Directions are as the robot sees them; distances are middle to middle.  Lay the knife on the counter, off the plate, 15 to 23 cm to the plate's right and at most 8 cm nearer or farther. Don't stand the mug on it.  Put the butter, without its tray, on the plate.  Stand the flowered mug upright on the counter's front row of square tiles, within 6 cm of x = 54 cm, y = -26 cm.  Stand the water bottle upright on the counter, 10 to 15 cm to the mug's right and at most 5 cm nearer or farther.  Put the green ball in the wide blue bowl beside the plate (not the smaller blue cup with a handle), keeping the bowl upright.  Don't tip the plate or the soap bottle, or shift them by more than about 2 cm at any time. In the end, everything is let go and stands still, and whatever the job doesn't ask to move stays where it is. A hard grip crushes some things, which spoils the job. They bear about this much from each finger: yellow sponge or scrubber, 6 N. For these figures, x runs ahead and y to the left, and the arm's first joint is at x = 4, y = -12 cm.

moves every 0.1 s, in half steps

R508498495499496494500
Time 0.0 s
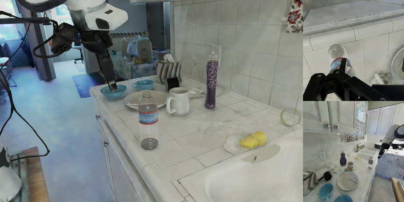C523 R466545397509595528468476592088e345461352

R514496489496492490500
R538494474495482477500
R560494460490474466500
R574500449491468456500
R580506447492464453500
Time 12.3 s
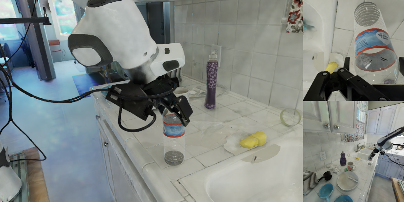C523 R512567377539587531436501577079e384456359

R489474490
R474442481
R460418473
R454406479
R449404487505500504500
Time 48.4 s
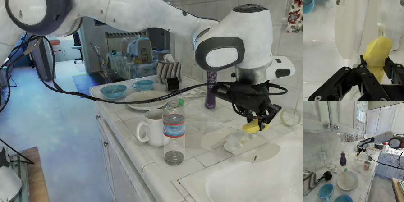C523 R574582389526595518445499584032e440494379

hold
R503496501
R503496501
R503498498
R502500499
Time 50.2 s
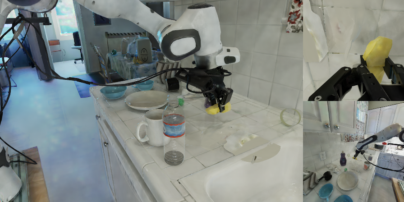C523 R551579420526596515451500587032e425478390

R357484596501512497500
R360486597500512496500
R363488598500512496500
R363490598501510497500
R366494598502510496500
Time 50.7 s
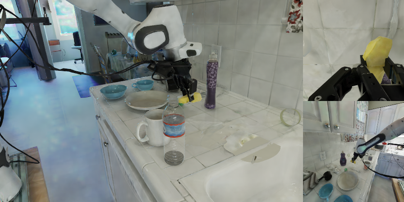C523 R529578442526596512456501590032e411469395

R370498598502510496500
R372504597502510496500
R373508599503510498500
R376514599503510498500
R378518600505510497500
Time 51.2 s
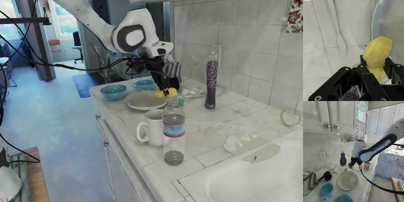C523 R506579464527596509462502593032e402465398

R388526592505510497500
R396530586505510497500
R411534570503508498500
R428536559503508498500
R452542540503506498500
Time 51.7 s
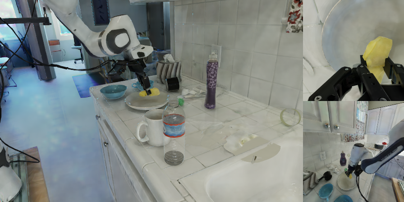C523 R489584480528596508468501595032e398465403

R471548525503504498500
R487548513
R496546505
R497538502
R497530502
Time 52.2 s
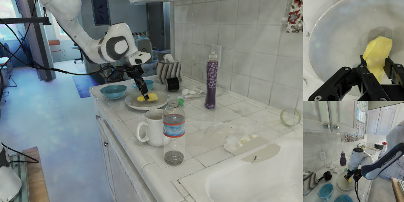C523 R487592482528596507470501595032e399468407

R495524503
R495518503
R495514503
R494510501
R494508501
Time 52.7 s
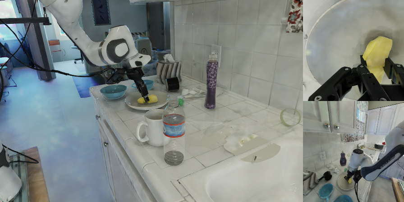C523 R487594482528596507470502595032e400468408

R494506501
R494506501
R494506501
R494504501
R496502500
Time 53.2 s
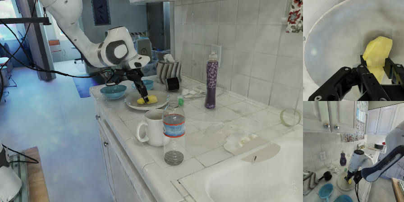C523 R486594482529595509469500595032e399468408

hold
hold
hold
hold
R500498500500500500533
R500498500500500500533
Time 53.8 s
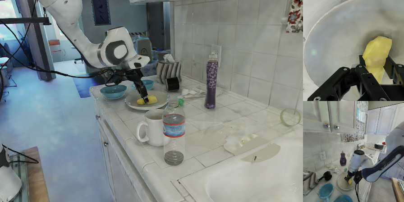C523 R486595482529595509469500595040e399468408

R500498500500500500529
R500498500500500500520
R500498500500500500511
hold
hold
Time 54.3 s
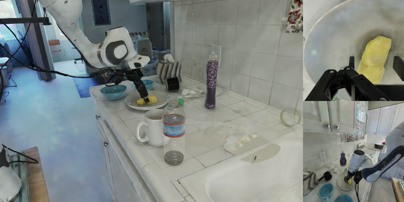C523 R486594482529595509469500595065e399468408

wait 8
R494486499
R491470496
R484454493
R478442488
R499448479498502504500
R522458475496504505500
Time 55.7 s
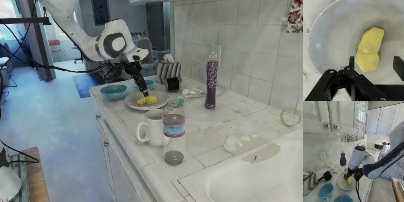C523 R486586482530595510470500595065e397466404

R564468467496508509500
R601474465494510513500
R631476468496510517500
R648480473496510519500
R642492486496510519500
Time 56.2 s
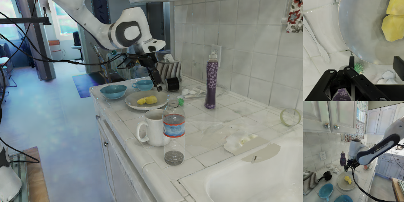C523 R505577472526597505479501598065e402467403

R632502495497508518500
R604514508499506517500
R582522515501504516500
R552524522501500513500
R528522525503496512500
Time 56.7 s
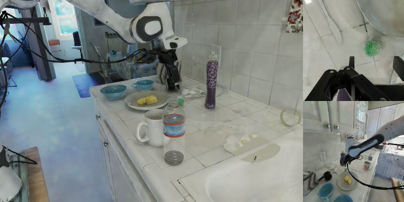C523 R521576469521598500485503599065e412475408

R511520526504494510500
R504516521505494508500
R500514519505496508500
R500512514505496508500
R502512511504496507500
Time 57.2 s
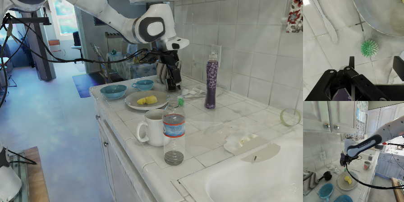C523 R522578471518598502484501599065e414477409

R503510508503496505500
R502506503
hold
hold
hold
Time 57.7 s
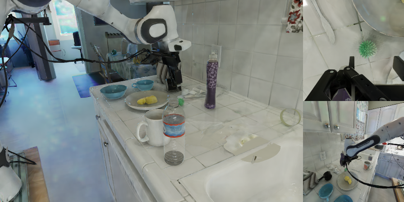C523 R523579472517599503482500598065e415479409

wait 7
R502518499
R506536499
R511562498
R517582501
R521586503
R523580507
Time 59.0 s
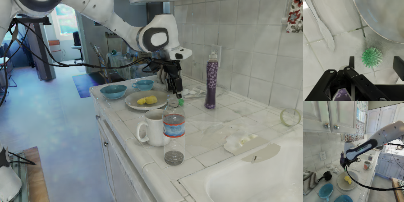C523 R523589471515599502483501599065e418482411

R521562508
R521544511
R519528512
R519520512
R517514513
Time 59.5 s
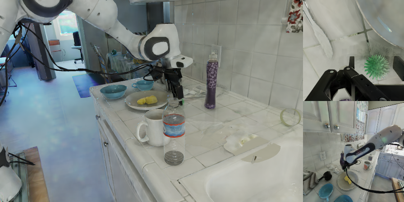C523 R524596471515599502483501599065e420485413

R516510511
R516508511
R516508511
R516508511
R514508510
R513508509
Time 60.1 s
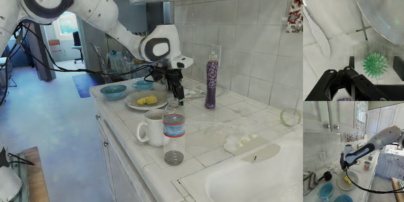C523 R525597472516599503483500598065e421486413

R508506505
R505502504
hold
hold
hold
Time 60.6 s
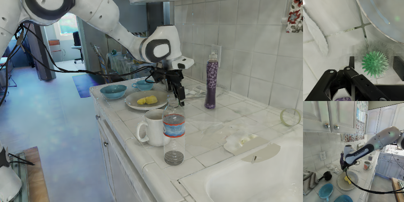C523 R526597473517599503482500598065e421487414

hold
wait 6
R498500497498502501460
R498500497498502501460
R498500497498502501460
R498500497498502501460
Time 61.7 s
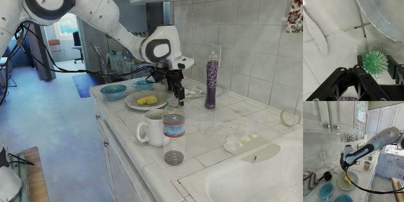C523 R526597473517599503482500598038e421487414

R498500497498502501460
R496500498498502501468
R496500498498502501469
R496500498498502501469
R498500497498502501469
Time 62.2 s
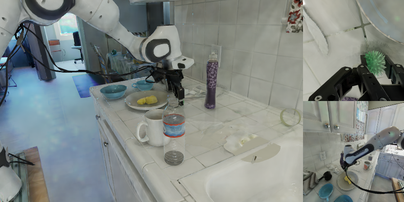C523 R526597473517599503482500598032e421487414

hold
hold
hold
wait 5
R500484500
R501468502
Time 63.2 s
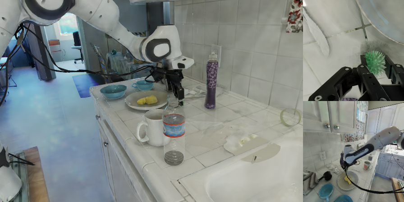C523 R526597472516599502483500599032e421487414

R492442505500496500490
R483420511500494500490
R449408525500490500490
R422406534500486500490
R389424546498482501490
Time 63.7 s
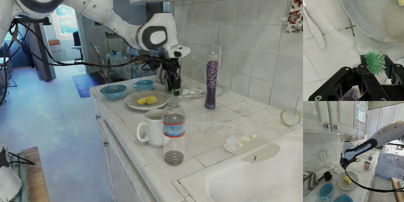C523 R520584478515599504480500598032e416482412

R365442549497482502490
R352464550497482502490
R349478550497482502490
R348490548498482501490
R352496546498482501490
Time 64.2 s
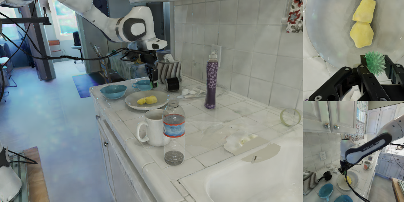C523 R494579490511599503469501595032e405473411

R354500546500482500490
R355500548500482500490
R359502550502482499490
R361504554502482496490
R366504553502484496490
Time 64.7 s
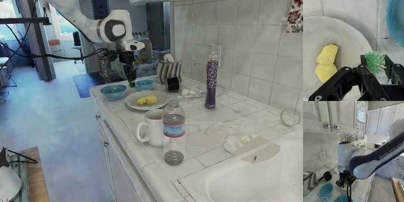C523 R466581501507600502459501591032e397469411

R368504552502484496490
R383504547503484498490
R397502543505486497490
R421504533505488497490
R439506527504490495490
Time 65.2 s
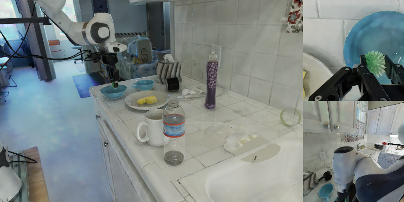C523 R444584510505600502452501588032e392468413

R465522515504492495490
R485538510506496494490
R497548507506496494490
R503552505506498494490
R505544508504498495490
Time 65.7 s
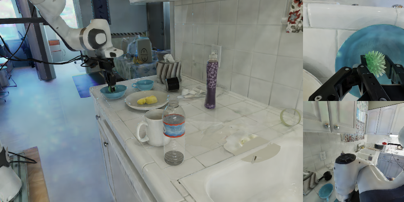C523 R441590511505600502451501587032e391469414

R506532510504498495490
R506518510504498495490
R507508512506496494490
R507502512506496494490
R506500510506496494490
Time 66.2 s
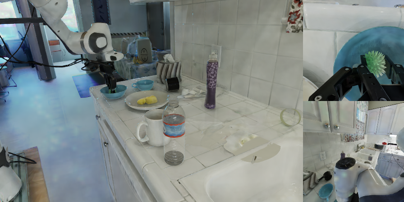C523 R441594511505600502451501587032e392471416

R506500510504498495490
R506500510504498495490
R503500508
R500502504
hold
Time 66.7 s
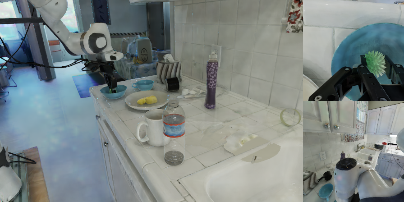C523 R441594512508600503450501587032e392471416

hold
hold
hold
hold
hold
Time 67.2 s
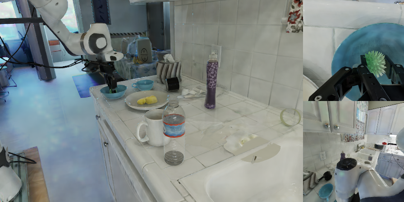C523 R441594512507600503450501587032e392471416

hold
R498498501500500500519
R500498500500500500519
R500498500500500500519
R500498500500500500511
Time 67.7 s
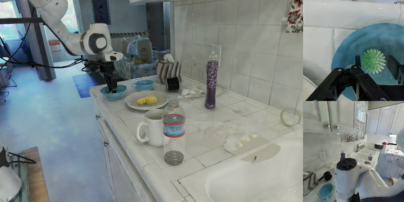C523 R441594512507600504450501587049e392470416

hold
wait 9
R500486500
R497474499
R496444498
R491418494
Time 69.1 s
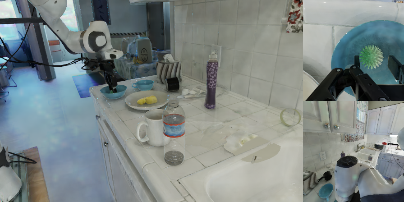C523 R442590512508600505450500587051e391469414

R489394490
R485378488
R483384487
R483396487
R485422488
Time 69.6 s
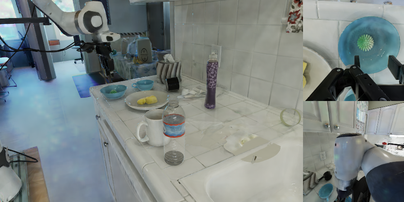C523 R440569512508600505451499587051e388464406

R487444491
R490470495
R491488496
R492498498
R492502498
